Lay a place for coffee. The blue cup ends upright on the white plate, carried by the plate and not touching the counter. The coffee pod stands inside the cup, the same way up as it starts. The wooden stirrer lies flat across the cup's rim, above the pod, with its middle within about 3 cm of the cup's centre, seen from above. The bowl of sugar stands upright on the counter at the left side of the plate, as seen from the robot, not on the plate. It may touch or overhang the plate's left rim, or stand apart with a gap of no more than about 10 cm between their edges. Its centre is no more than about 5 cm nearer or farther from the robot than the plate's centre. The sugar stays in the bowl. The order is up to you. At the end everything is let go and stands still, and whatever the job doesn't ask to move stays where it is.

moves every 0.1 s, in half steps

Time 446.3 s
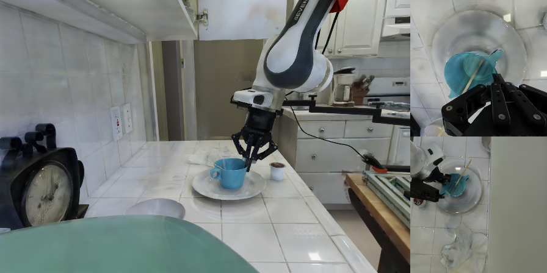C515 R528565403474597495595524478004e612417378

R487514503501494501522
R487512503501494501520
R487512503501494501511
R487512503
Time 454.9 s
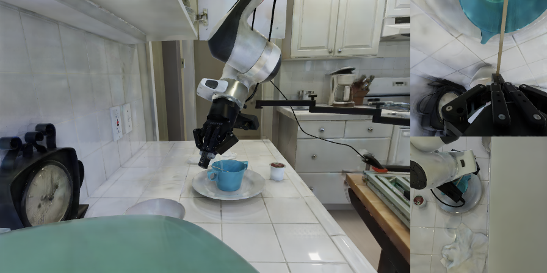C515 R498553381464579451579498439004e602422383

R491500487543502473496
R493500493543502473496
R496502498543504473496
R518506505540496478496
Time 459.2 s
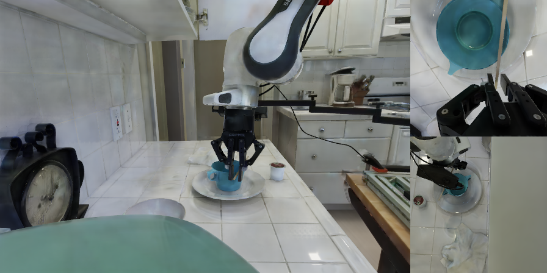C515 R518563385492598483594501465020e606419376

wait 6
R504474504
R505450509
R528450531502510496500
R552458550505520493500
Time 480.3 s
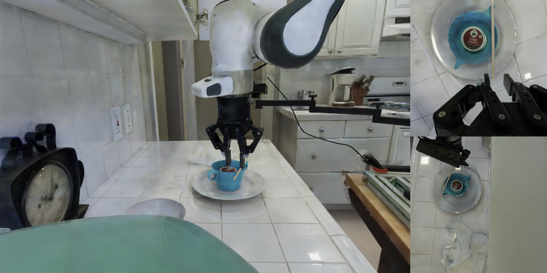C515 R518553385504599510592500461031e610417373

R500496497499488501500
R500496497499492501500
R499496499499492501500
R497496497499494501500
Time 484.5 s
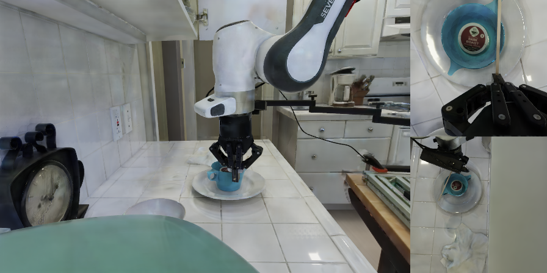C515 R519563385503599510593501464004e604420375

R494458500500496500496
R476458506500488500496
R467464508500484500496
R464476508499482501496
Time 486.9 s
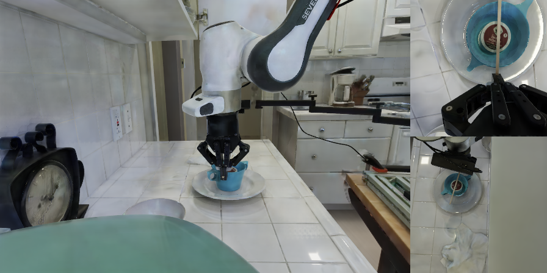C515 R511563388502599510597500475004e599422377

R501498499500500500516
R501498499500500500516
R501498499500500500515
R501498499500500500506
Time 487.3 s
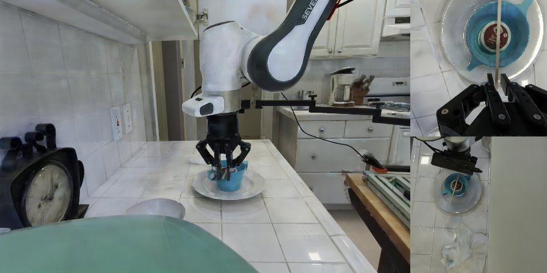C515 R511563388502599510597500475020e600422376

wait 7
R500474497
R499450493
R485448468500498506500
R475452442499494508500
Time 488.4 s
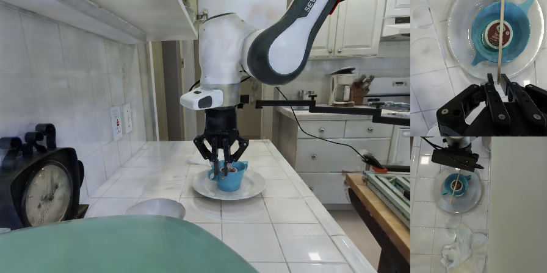C515 R509559386499599511597503477020e601421376

R481468439498496507500
R476484428497496508508
R468496422495496512508
R460500413495496515505
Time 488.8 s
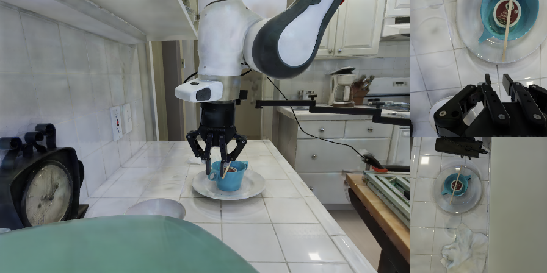C515 R504555376493599509598509482029e603420373

R470504430495500512500
R469510429496498514500
R463512426498498515500
R461514420496496517500
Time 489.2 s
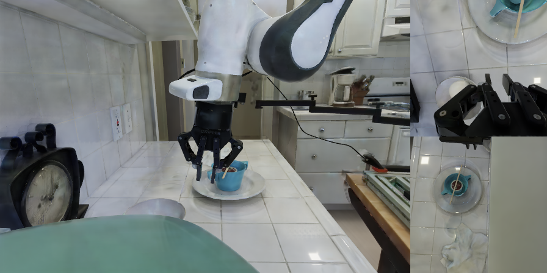C515 R500554367486599508598515485028e602421372

R469514431496498514500
R471514437496498511500
R473512449497500508500
R475512453498500507500
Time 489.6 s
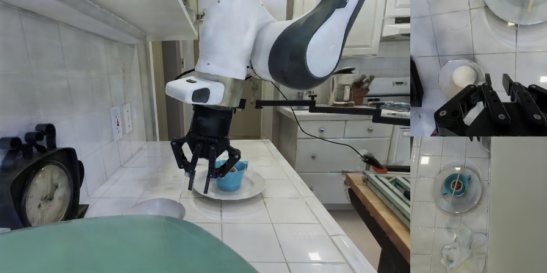C515 R496555357479598505597522489028e600422370

R474510456498502507500
R477510462498502504500
R479512468498502504500
R479512473
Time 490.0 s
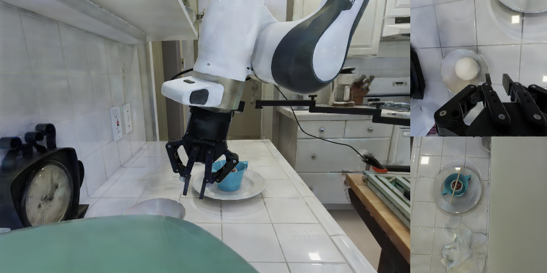C515 R494555352476597505597524491028e598422369

R480512475498504504500
R480512475
R480510475498504504500
R484510479
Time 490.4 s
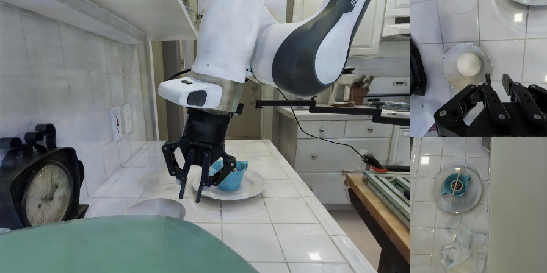C515 R492555349475597504596526491028e597423369

R487510485
R489510491
R491510492
R492510494
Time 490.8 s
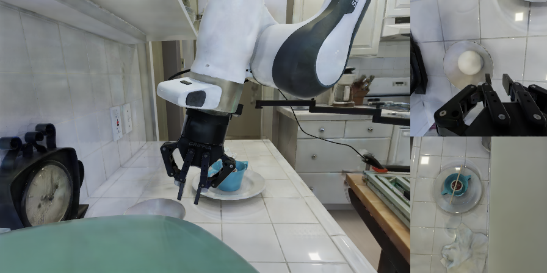C515 R492555349474597504596526491028e597423368

R493510495
R495508497
R496504498
hold
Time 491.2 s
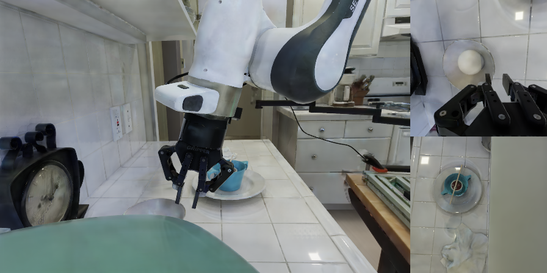C515 R491557348474596504596526489028e595424368

hold
R500498503
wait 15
R500518503
R496534504
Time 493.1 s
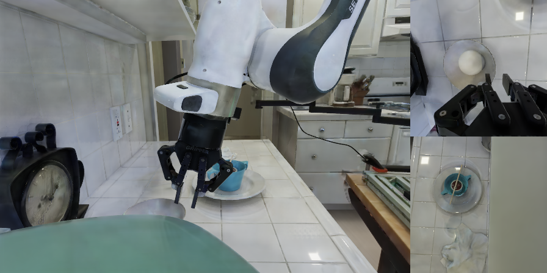C515 R490557348474596504596526490028e595425368

R496538504
R493546501
R490544498
R489540496
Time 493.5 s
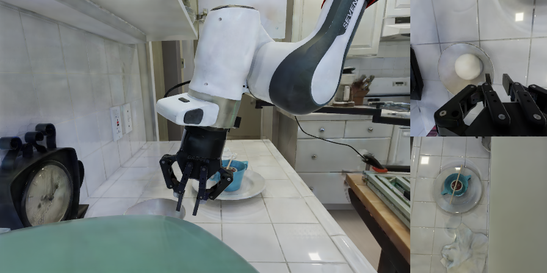C515 R491562349474597504596526490028e592426368

R486532496
R485528495
R483526493
R483524493
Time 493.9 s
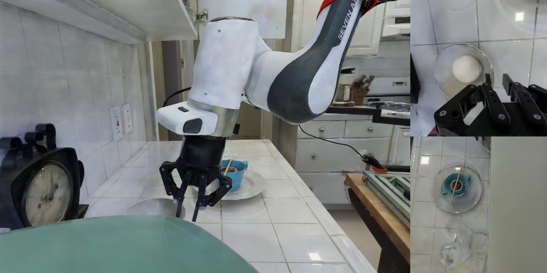C515 R490565350474597504596526490028e590428368

R486524493
R486522493
R488518495499502501488
R489514494499502501488
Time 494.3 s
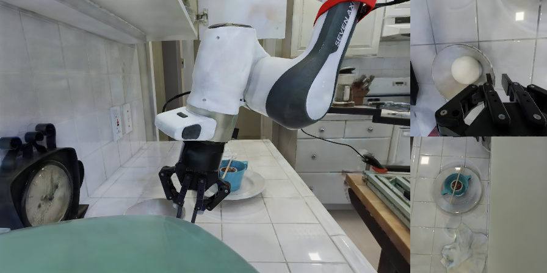C515 R490567350474597504596526490020e588429368

R489510494500502500491
R490508495
R490508495
R490508495
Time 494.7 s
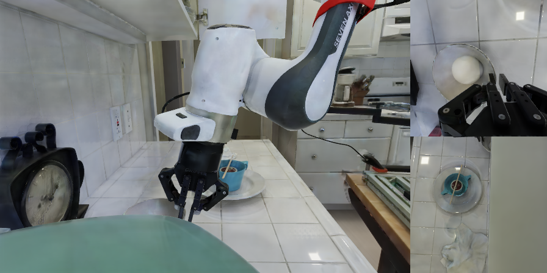C515 R489568349474597504596526490015e588430368

R493508495
R495506497
R497504500
hold
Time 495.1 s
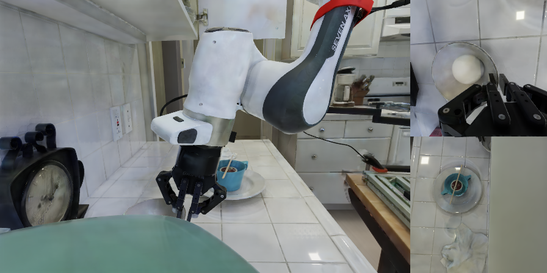C515 R488569349474597504596526490015e586431368

R501498501500500500484
R501498501500500500484
R503498500500500500488
hold
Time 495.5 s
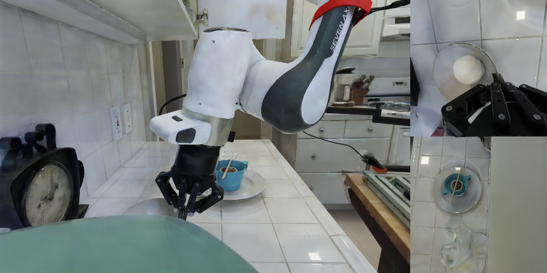C515 R488569349474596504596526489004e586431368

R506500500
R506500500
R506500500
R507500499
R506500500
R507500502
R507500502
R507500502
R507500502
R507500502
R507500502
R508500501
R506500500
R506502500
R506502500
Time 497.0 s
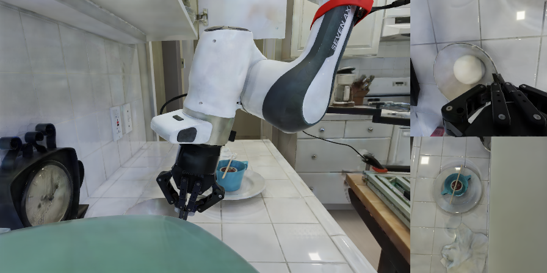C515 R488568349474596504596526489004e587430368

hold
hold
R501478499
R500452500
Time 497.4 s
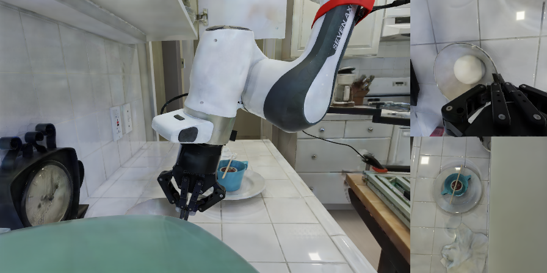C515 R489568349474597504596526490004e588430368

R524440503500506500496
R542428505499510501496
R565438510500516503496
R580450512498522504496
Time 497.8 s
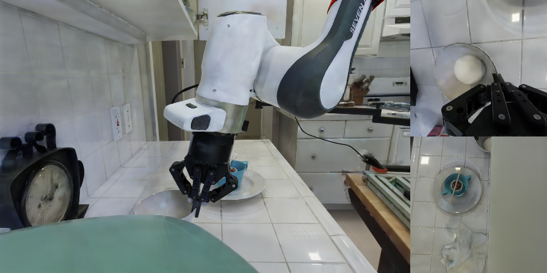C515 R496564350476597506596524486004e594425368

R588462513498526504496
R565468507500520506496
R559470506499520508496
R558472505498522510496
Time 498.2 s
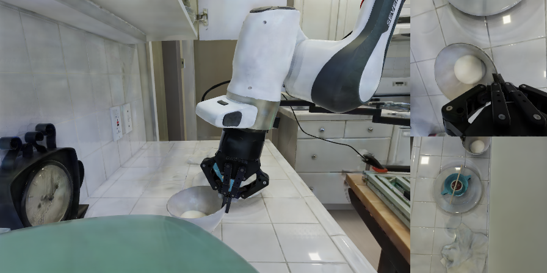C515 R511563352479597509594522475004e602420367

R566474505498524510496
R548472503498520510496
R549470502498518513496
R545470500498518513496
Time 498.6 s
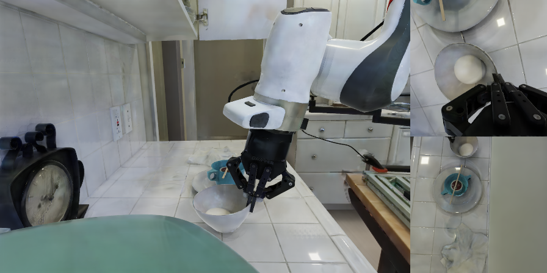C515 R522564354481597512592522467004e608418367

R547472499498518513496
R534470496496514511496
R517480495496510511496
R503488495496508511496
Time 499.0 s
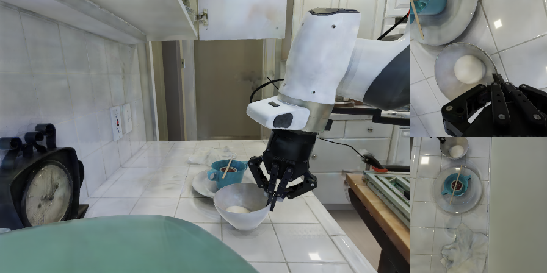C515 R533565355481597514589523459004e614416367

R492494494496506511496
R485496492496504511496
R476496491496504511496
R469498490495502510496
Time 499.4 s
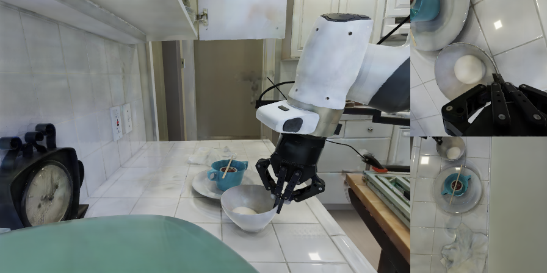C515 R536566355480597515587524458004e615416367

R465502488497502508496
R464504486495500507496
R462504488495500507496
R458504486494500508496
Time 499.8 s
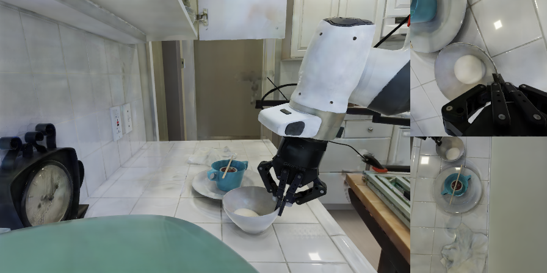C515 R537568355480597515587524457004e614416367

R458504486495500507496
R460502488495500507496
R460502488497500505496
R460502488497500505496
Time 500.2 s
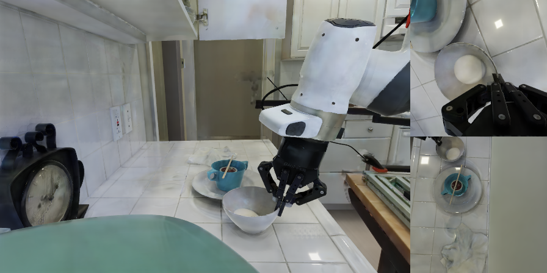C515 R536568355479597515587525457004e613416367

R460502488497500505496
R460502488497500505496
R464502489
R474500491
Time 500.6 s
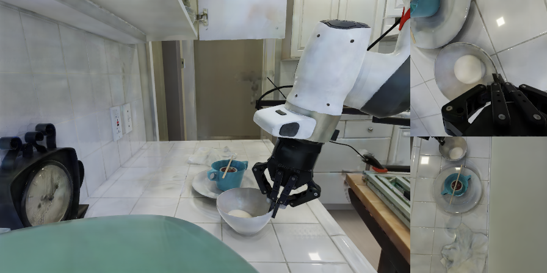C515 R533568354478596514586526457004e611417367

R486500493
R497498497
R503498500
R506498500
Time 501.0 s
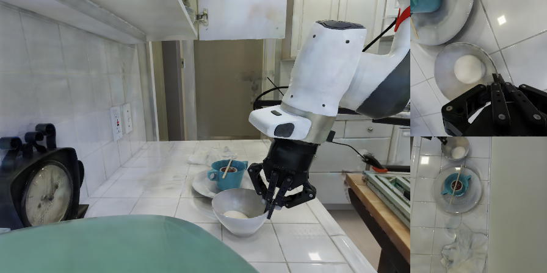C515 R531568354477596513586527456004e609417367

R506498500
R506498500
R506498500
R506498500
R506498500
R506498500
R506498500
R506498500
R506498500
R506498500
R506498500
R506498500
R506498500
R504498502
hold
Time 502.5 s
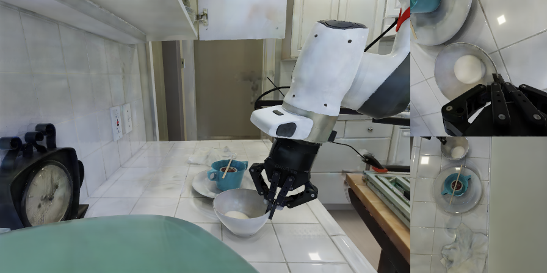C515 R531568354477596513586526456004e610417367

hold
hold
hold
hold
R497500503500500500522
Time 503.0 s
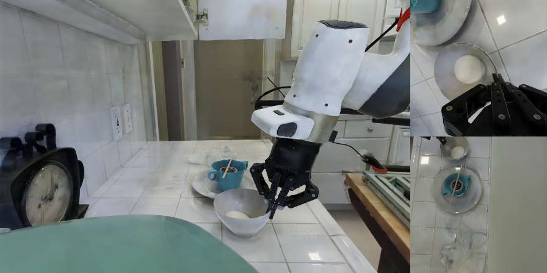C515 R532568354477596513586526456005e610417367

R497500503500500500522
R497498503500500500520
R494498502500500500511
R493496501
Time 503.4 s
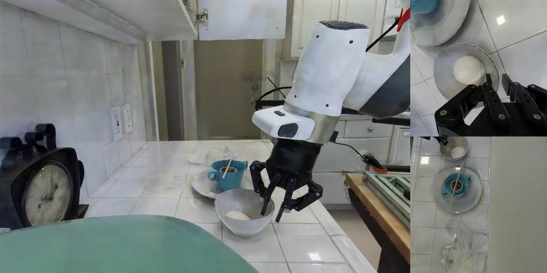C515 R532568354477597513586526456026e610417367

R493496501
R493496501
R494498502
R494498502
R496500501
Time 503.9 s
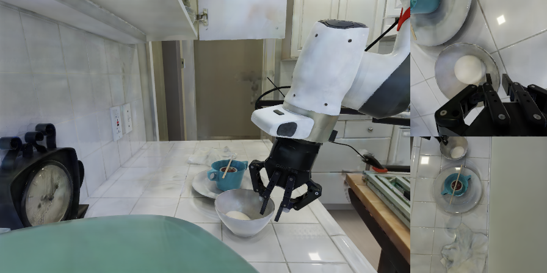C515 R532568354477596513586526456026e610417367

hold
hold
R506478498
R512456495
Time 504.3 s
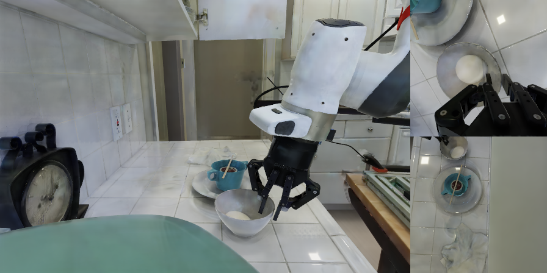C515 R531567354477597512586526456026e612417367

R522434491500498500534
R533420489503498500534
R556400488503498500531
R573386483503498500522
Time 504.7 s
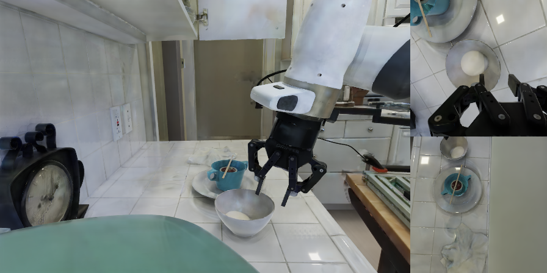C515 R532556352478597512586525456051e623414367

R566412484503498500513
R552442489
R537474494
R526494499
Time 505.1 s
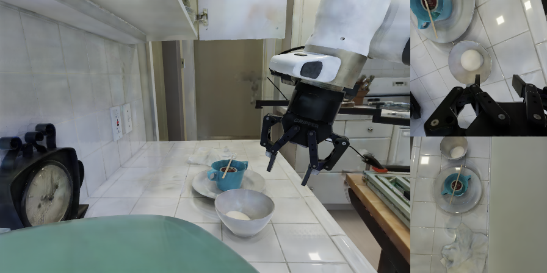C515 R538547351476596513586527457060e639412368

R519504497
R513504497
R509502495
R504500496
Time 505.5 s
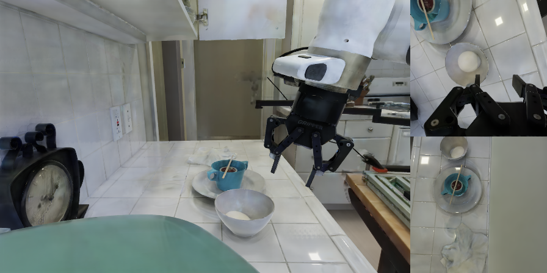C515 R539547351478597513587526457060e640412368

R503498497
hold
hold
hold
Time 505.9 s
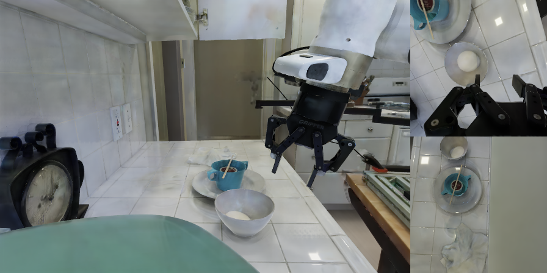C515 R540547351478597513587526457060e640412368

hold
hold
hold
hold
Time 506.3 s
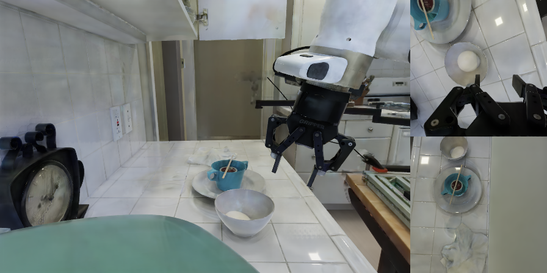C515 R540547351477597513587526457060e640412368

hold
hold
hold
hold
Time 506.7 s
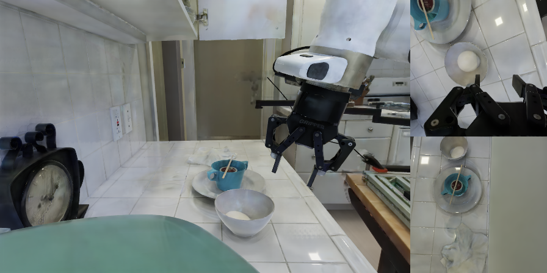C515 R540547351477597513587526457060e640412368

hold
hold
hold
hold
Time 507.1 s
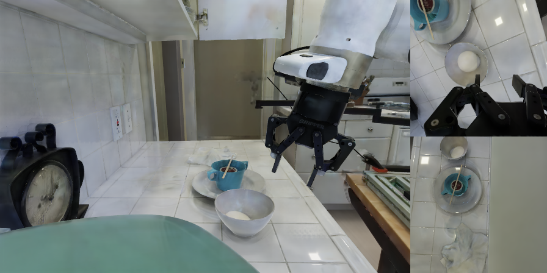C515 R540547351477597513586526457060e640412368

done
